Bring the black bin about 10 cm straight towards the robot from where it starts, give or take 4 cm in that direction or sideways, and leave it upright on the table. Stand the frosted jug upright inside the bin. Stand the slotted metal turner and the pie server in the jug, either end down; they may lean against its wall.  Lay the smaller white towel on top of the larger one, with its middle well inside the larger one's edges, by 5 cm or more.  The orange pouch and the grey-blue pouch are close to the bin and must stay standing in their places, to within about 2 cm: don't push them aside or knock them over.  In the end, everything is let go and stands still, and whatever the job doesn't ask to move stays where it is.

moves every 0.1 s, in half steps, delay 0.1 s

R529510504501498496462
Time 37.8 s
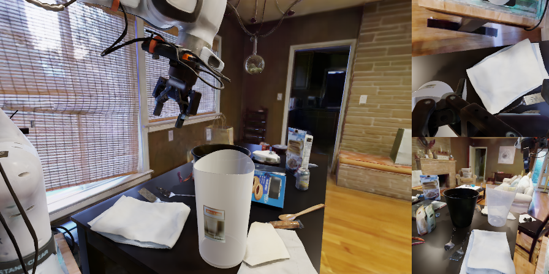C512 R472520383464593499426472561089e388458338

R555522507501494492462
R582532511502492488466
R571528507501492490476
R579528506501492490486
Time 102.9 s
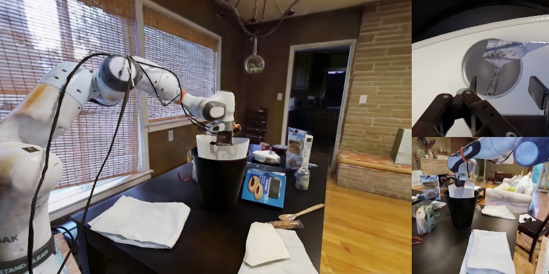C512 R522583486501599510593503462064e427491410

R514512514501504494500
R512512513499504494500
R509510509499504494500
R505506507
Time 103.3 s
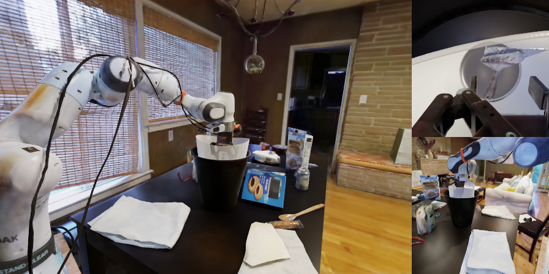C512 R523585487503599511592502462064e427492410

R505500505
R502496502
R504494497
R504496497
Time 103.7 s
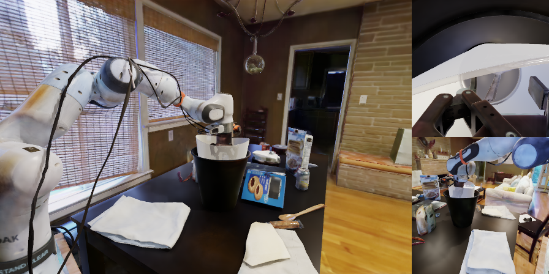C512 R524585488505599511592500460064e427492411

hold
hold
hold
hold
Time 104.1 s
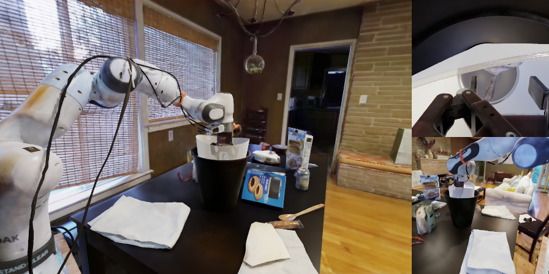C512 R524585488505599511592500460064e426492411

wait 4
R495458491498494500464
R492418483498488500464
R484390468497474496468
R473376451497460494478
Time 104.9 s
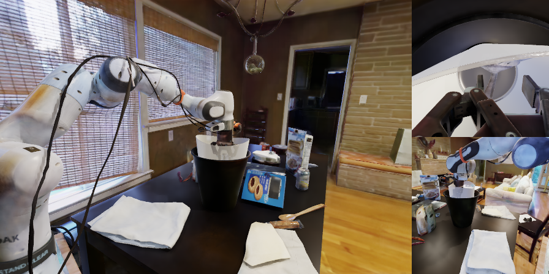C512 R524581488505599511593499462045e426491410

R463376434495452495488
R454384425493448495500
R449394418493444495500
R445398419493444495500
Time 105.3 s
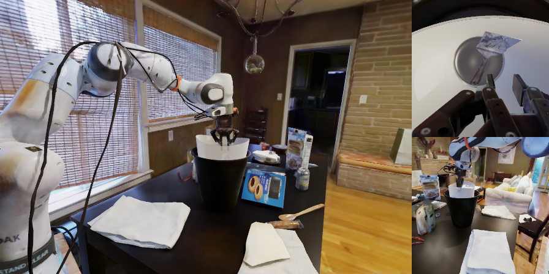C512 R523562483508599511598494482028e422483404

R440408415495442495500
R436416412495442495500
R431434404495442495500
R424450401495444493500
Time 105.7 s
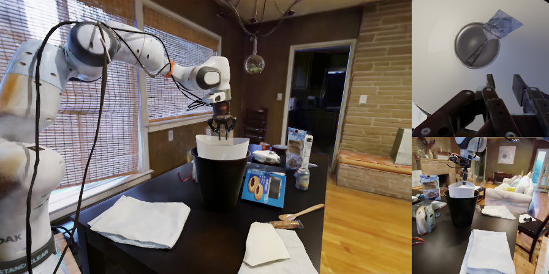C512 R519548474509599511599490508028e418473394

R433472420495458495500
R431490422497458494500
R431502422499454492500
R440508431501460492500
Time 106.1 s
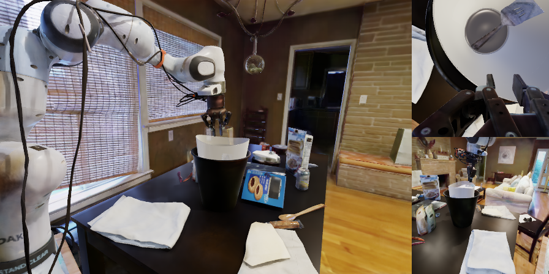C512 R512543463509599509596489527028e413465382

R434520430503456490500
R428528431502452488500
R436526444503460490500
R432536461505458489500
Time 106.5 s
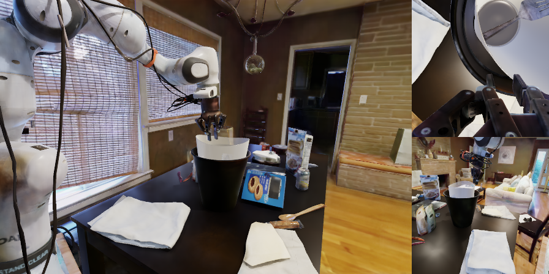C512 R506546454510599509589487544028e410461371

R436540476504456487500
R443540483504458485500
R451538496504464485500
R460532503504468487500
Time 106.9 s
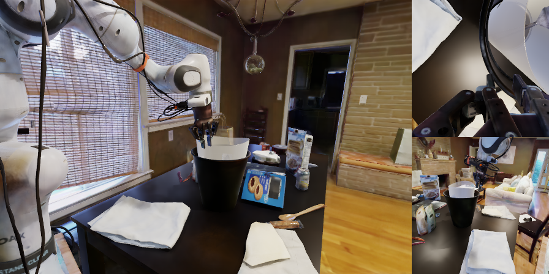C512 R500553450512599511581484557028e408459363

R467524508504472487500
R473516510505476489500
R477512509505478489500
R481508509505480489500
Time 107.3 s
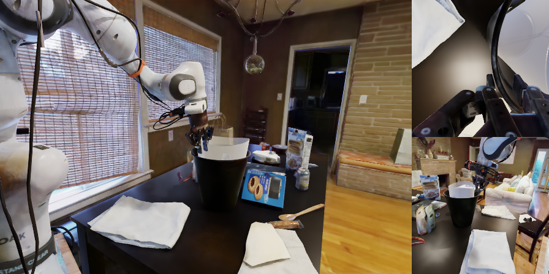C512 R497558452513598514575481564028e407459362

R481506507505480489500
R481506507503480490500
R481506507503482490500
R484500504503484492500
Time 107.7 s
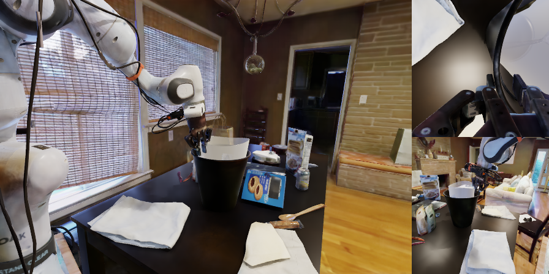C512 R496560453514598515571479567028e407459362

R486496504503486492500
R488494502503488494500
R490492501503490494500
R490492499503490494500
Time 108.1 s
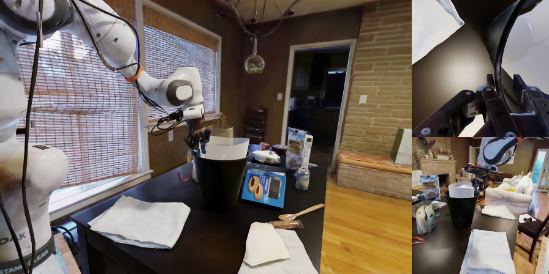C512 R495561453515598516570478568028e407459362

R490492499503490494500
R488492500501492496500
R490492497502494498500
R494494497
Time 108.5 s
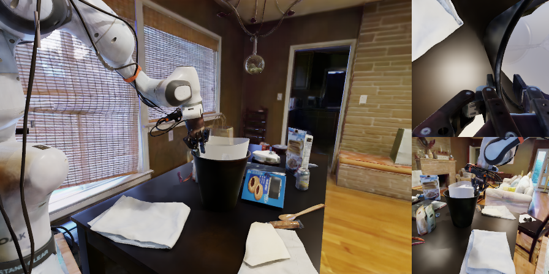C512 R494561454516597517567477571028e407458360

R499498496
R504500497
R504502497
R506502499
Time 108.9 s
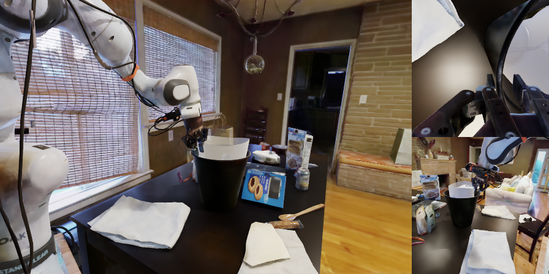C512 R493560453516597518566476571028e406458358

R506502499
R504502501
R504502501
R502502502
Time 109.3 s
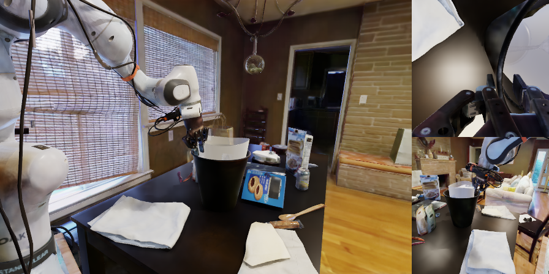C512 R494560453516597518566476571028e406458358

R502502502
R502502502
R504502501
R504502501
R504502501
R502500502
R503500504
R503498504
R503498504
hold
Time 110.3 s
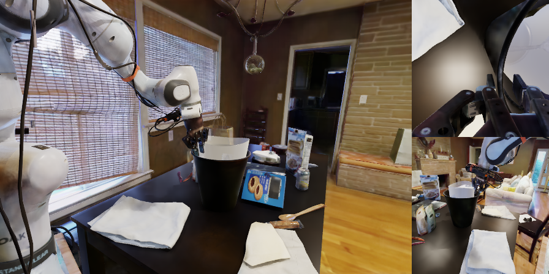C512 R494560453516597517566476571028e406458359

hold
hold
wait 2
R501516504500500500495
R503530506500500500495
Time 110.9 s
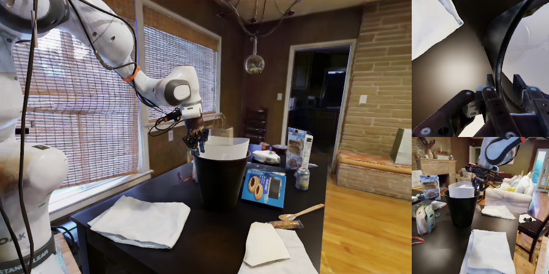C512 R494560453517597517566476571027e407458359

R505540507
R505544507
R503540506
R500528502
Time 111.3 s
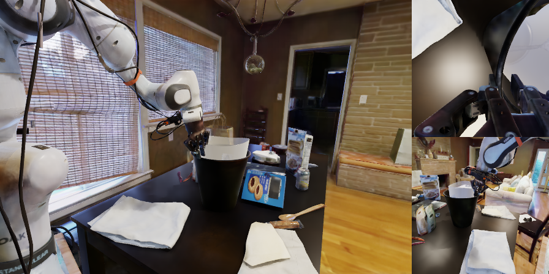C512 R495565454518597516566476571023e407459363

R500522502
R498520500
R500520500
R500524500
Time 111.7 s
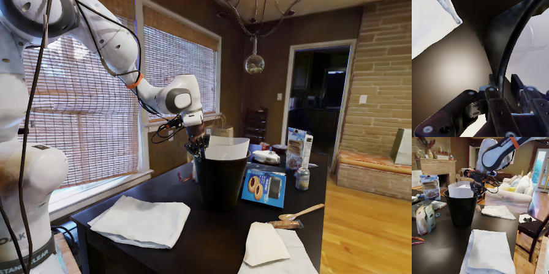C512 R496568455518597516566476572023e408459366

R500524500
R498520500
R498514500
R498508498
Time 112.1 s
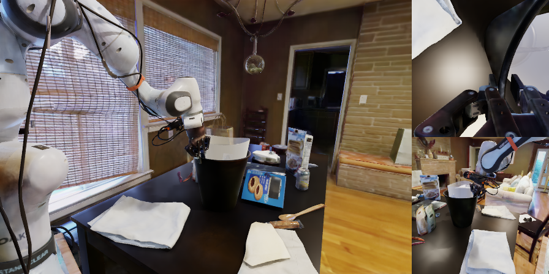C512 R496570455517597516566476572023e408460368

R498506498
R498504498
R498504498
R497504496
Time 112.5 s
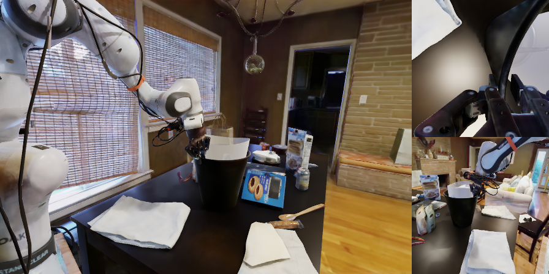C512 R496570456517597516566476572023e408460368

R497504496
R498502498
hold
R496498501
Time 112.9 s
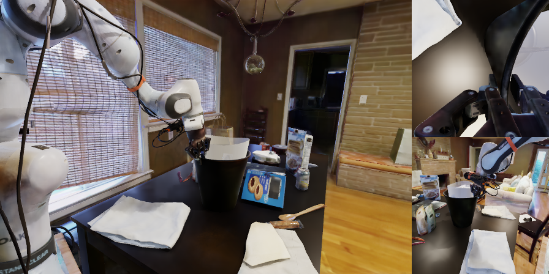C512 R496571455517597517566476571023e408460368

R496498501
R496498501
R496498501
R496498501
R496498501
R496498501
hold
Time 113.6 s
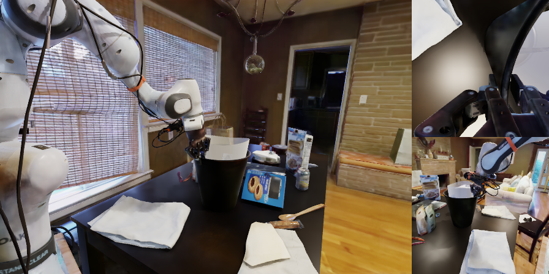C512 R496571455517597517566476571023e408460368

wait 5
R500498500500500500477
R502498500500500500477
R502500500500500500482
R500502498498500500491
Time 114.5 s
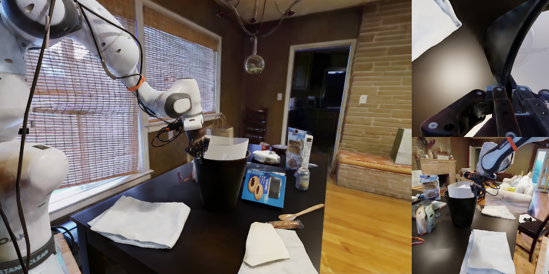C512 R496571455517597518566475571008e408460367

R500502498498500500494
R498502500498500500495
R498502500498500500495
hold
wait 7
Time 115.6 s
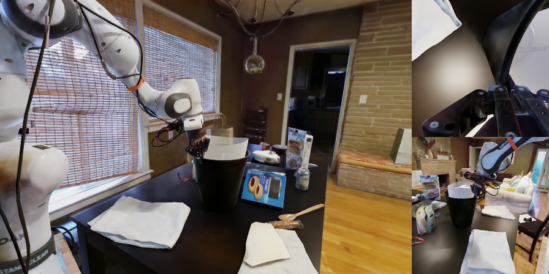C512 R496571455517597518566476571006e408460367

hold
hold
hold
R500492498
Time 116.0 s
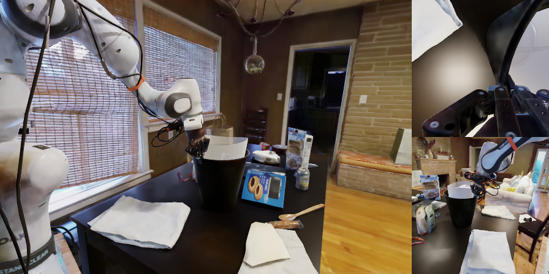C512 R496571455516597517566476571006e408459367

R497482496496500503495
R488480485
R480476472
R470478456
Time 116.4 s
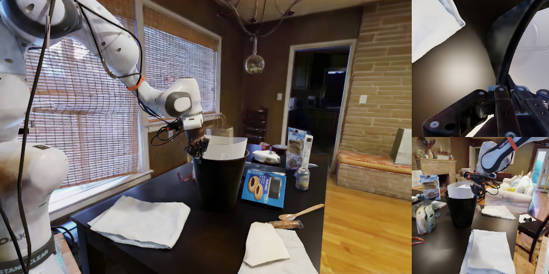C512 R495571454516598515566478572005e408459366

R458480443
R451478438
R451478438508500501495
R456478445508500501495
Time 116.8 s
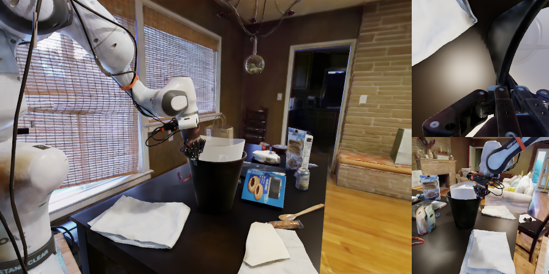C512 R490571448516598513566480572005e407458360

R465478452508500501495
R473478461508502499495
R480478468508502499495
R486478474508502499495
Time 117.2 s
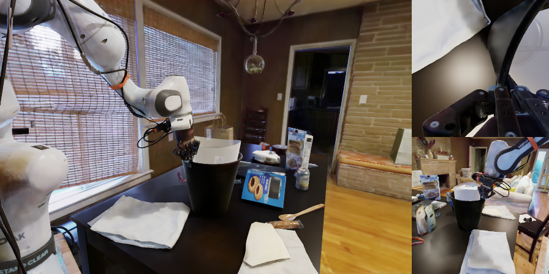C512 R484571442515598513566480573005e405458351

R491482479506502499495
R495486480506502497495
R500492486506502497495
R502498488506502497495
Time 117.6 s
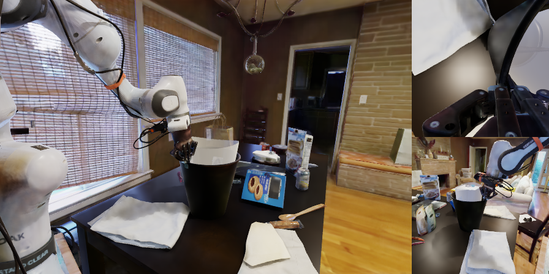C512 R482571440514598514566480573005e404458347

R505498491506502497495
R505498491506502497516
R505498491506502497516
R505498491506502497514
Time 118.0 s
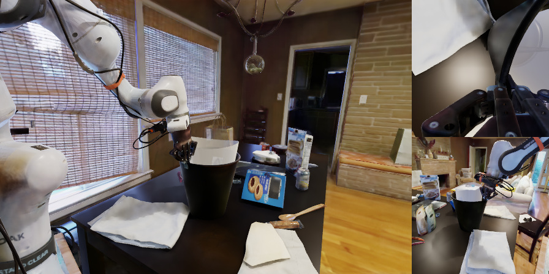C512 R482571440514598514566480573012e404458347

R507494495506502497505
R512490496507502495500
R510490497506502497500
R508492497
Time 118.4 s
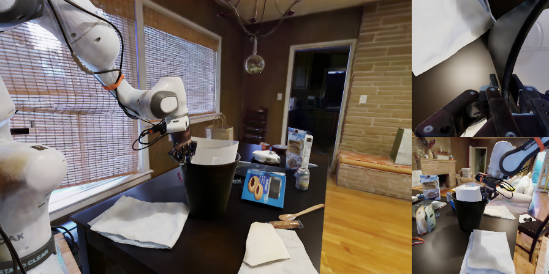C512 R482571439515598515566479572021e404458346

R502496500
R500498502
hold
hold
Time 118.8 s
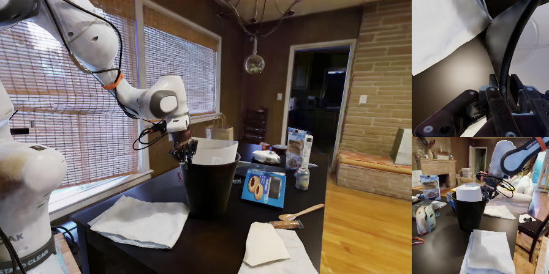C512 R483570439516597516566477571022e403458344

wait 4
R498458486498498500500
R494416473496494501500
R509410446490480499500
R522418424486468500500
R525448428486470500500
R535474427484464500518
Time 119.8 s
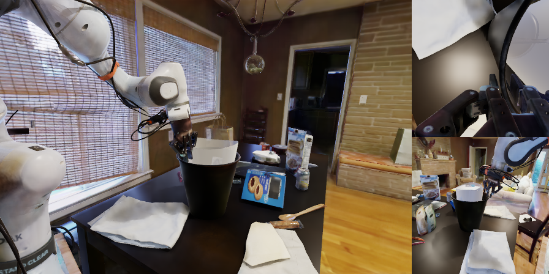C512 R484560433515598514559480578022e401459337

R543490428480458499518
R553502428477452497515
R561506427475450495505
R564518433475448495500
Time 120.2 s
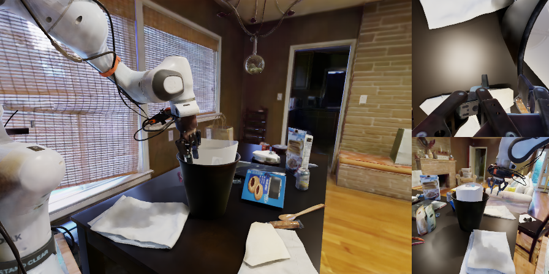C512 R490559422515598509542485590040e401460333

R565526439475446493500
R565540445475446493500
R568548453475446493500
R570556463477446491500
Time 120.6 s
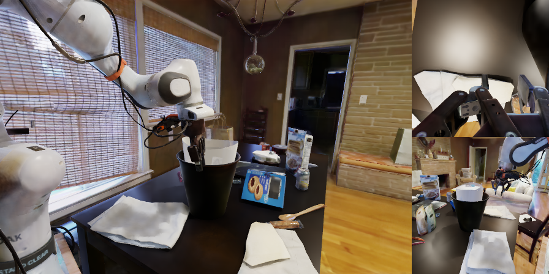C512 R497563412517599503517494598040e402460334

R570562466477446491500
R569568471476446489500
R567572473476446489500
R565576475476444489500
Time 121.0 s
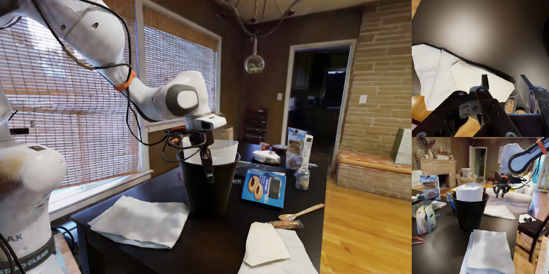C512 R505571407521598499490503599040e406459340

R566576477474444489500
R568576479474444489500
R570576481474446487500
R573576484474448489500
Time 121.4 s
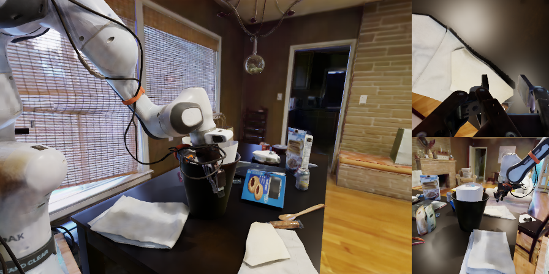C512 R513582403526596496464514592040e410459352

R573576486474448489500
R575576488472448488500
R579578487472448486500
R581578489472448486500
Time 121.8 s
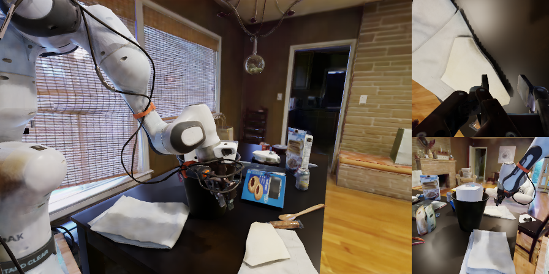C512 R519593401532595494442524578040e415462369

R582578493472448488500
R578574496474450489500
R572566498479456491500
R563556502483462492500
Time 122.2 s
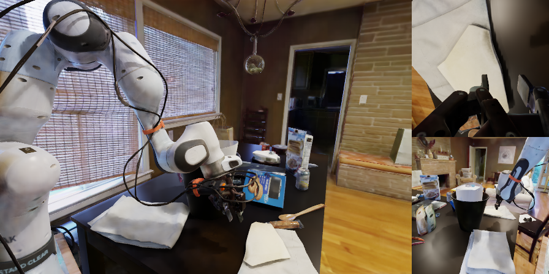C512 R527604400538592492426536557040e423468382

R551538503487474494500
R543530504489478493500
R539524507491480493500
R537522507491480495500
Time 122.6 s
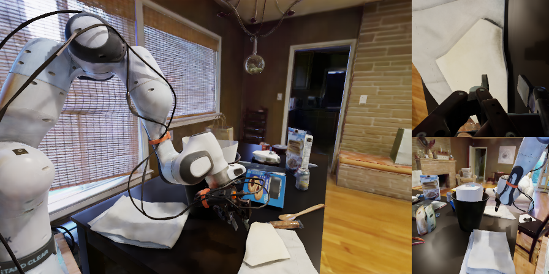C512 R532610399542591492420540545040e429474387

R535522503491482495500
R534520501491482495500
R533518502491484495500
R533518504491484495500
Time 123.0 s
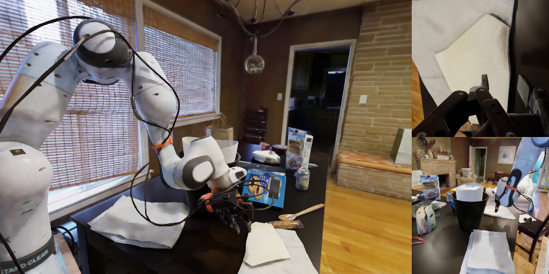C512 R534613400543590493418543538040e432476388

R531518504493484495500
R527514505494488497500
R523510503496492497500
R521504503496494499500
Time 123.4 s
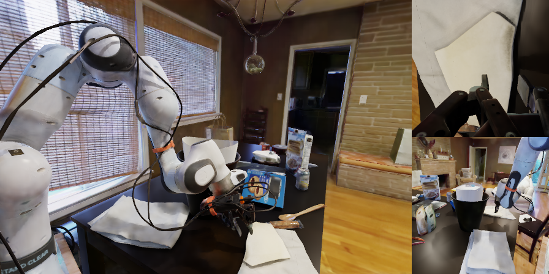C512 R536615399545589493417544534040e433478390

R519502506498494498500
R519502504498494498500
R516502502496494499500
R514502502
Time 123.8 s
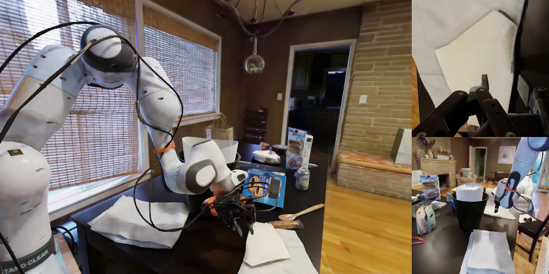C512 R537615400545589494416544532040e434479390

R510502503
R506502501
hold
hold
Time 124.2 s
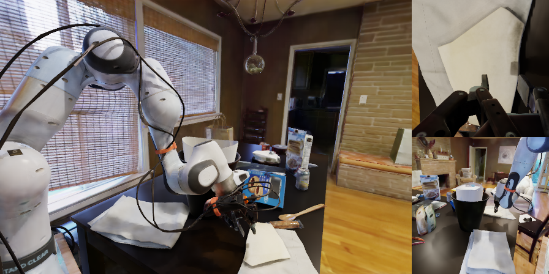C512 R538616400546589493416545530040e435479390

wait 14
R497520496
R499536496
R499548494
R501556496
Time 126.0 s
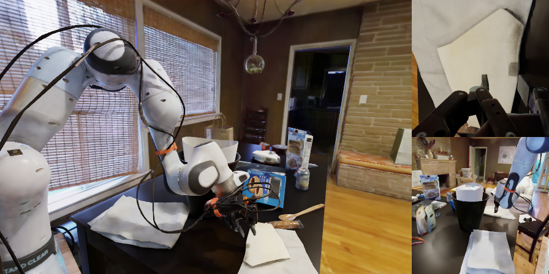C512 R538617400545589492416545530040e436480391

R506554501504498497500
R511544507
R513538508
R513532510
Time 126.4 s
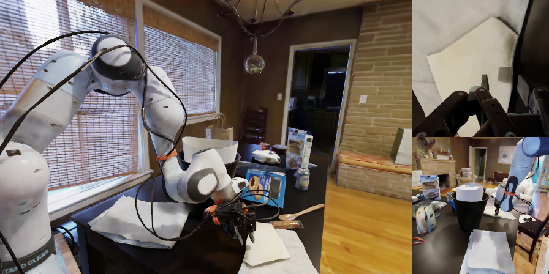C512 R537622398545589492415545529040e438483393

R511532511
R512532513
R510530511
R510528511
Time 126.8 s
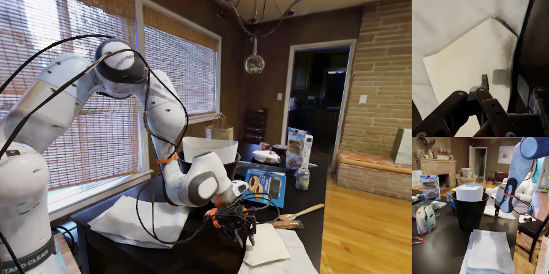C512 R537625398545589492415545528040e439485394

R510526511
R510522511
R511520511
R510518511
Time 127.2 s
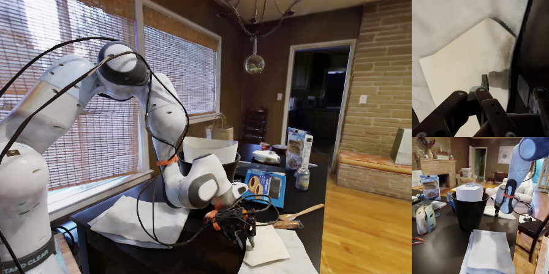C512 R537627398545589492415545528040e440486394

R510516511
R510516511
R510514511
R507514507
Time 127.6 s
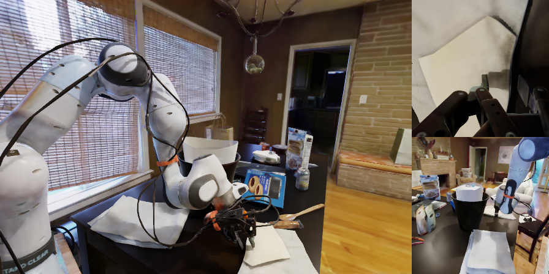C512 R538627399545589493416545529040e441487395

R506510503
R504506501
hold
hold
